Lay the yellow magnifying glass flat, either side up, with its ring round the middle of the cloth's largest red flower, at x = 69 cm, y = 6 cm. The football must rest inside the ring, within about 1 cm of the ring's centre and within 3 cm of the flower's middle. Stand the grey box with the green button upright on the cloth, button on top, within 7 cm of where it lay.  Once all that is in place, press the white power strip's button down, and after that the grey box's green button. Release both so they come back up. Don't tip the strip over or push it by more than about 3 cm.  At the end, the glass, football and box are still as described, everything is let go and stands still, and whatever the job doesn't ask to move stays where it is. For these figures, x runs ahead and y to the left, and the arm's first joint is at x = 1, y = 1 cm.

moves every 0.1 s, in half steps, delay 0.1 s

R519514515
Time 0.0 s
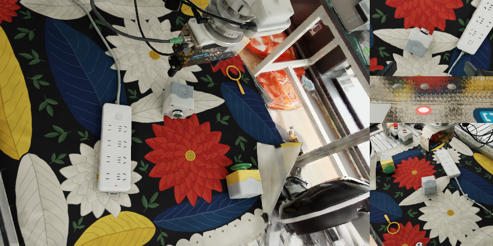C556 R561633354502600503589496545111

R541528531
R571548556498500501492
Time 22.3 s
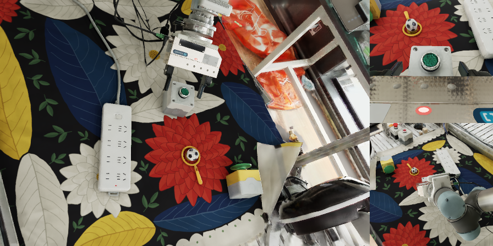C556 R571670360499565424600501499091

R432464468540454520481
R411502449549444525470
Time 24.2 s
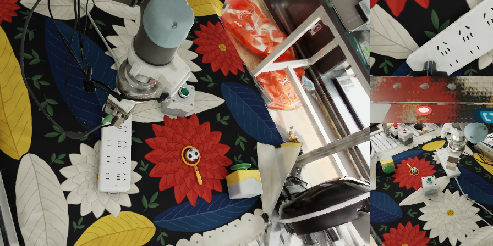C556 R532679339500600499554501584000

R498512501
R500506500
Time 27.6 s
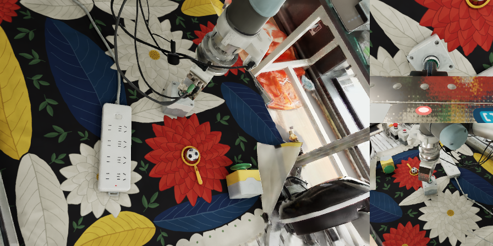C556 R572667359500600499554501584000

R498506501
R498506501
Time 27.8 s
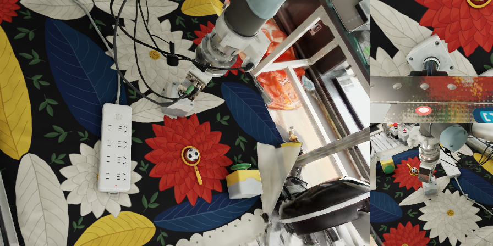C556 R572667360500600499554501584000

R500506500
R500504500
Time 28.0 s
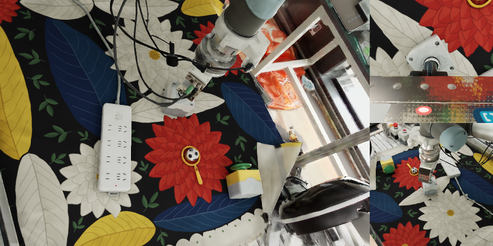C556 R572668360500600499554501584000

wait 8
R499476503502500499521
R497446504502500499521
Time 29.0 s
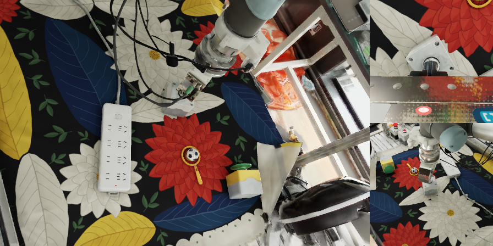C556 R572668360500600499554501584003

R483408524502500499540
R469392545500500500540
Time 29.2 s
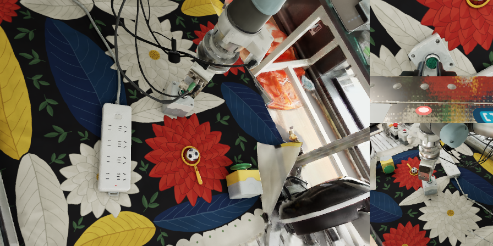C556 R572662360500600500554500584025

R464410552500500500540
R471436544498500501540
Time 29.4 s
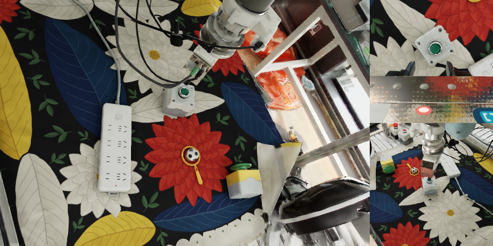C556 R569653365500600501554499584057

R482472523500500500540
R492488511500500500531
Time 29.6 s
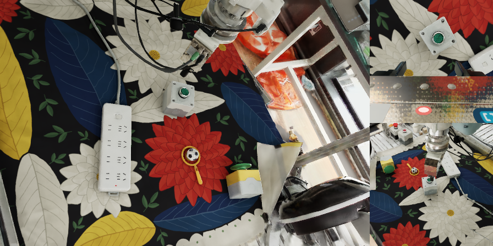C556 R566647369500600500554500584095

R498500501500500500515
R500500500500500500505
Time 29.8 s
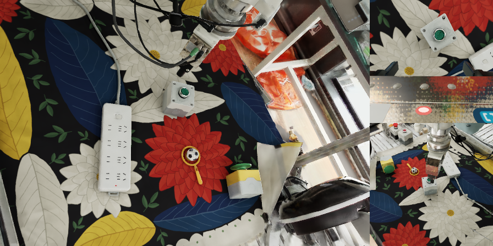C556 R566647369500600500554500584108

hold
hold
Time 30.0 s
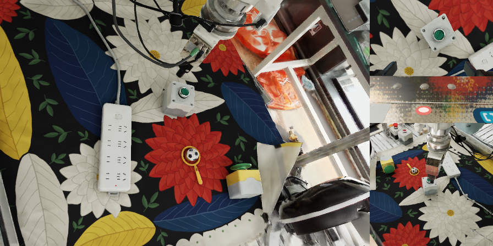C556 R566647369500600500554500584110

hold
hold
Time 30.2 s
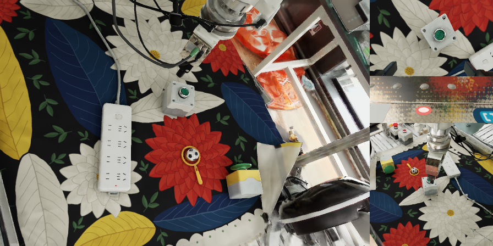C556 R566647369500600500554500584110

hold
hold
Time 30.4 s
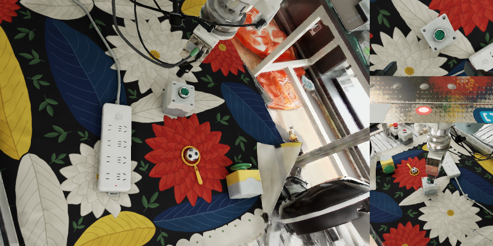C556 R566647369500600500554500584110

hold
hold
